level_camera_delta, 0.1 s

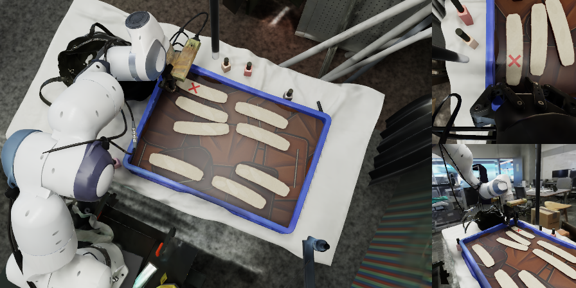R -128 1198 494, 23 97 -12, -37 -2 -93, 58. Camera 1272, 0 97 22, 100 0 0

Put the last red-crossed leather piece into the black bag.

R500501503502501499499
